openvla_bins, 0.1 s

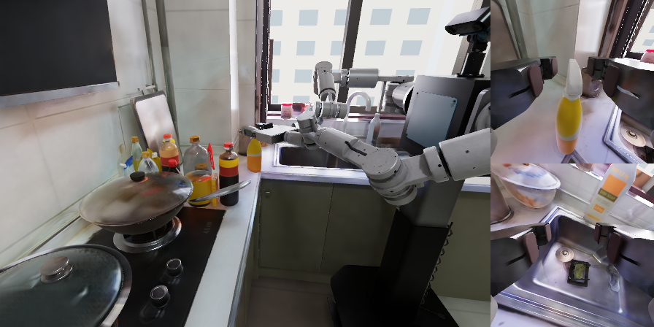R 319 -155 1473, 5 17 98, 96 -29 1, 101. L 31 -185 1284, -52 -24 82, 85 -25 47, 73. Camera 767, 0 -92 -38

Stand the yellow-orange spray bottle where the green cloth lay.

128 128 128 128 128 128 254 133 120 117 130 126 132 255
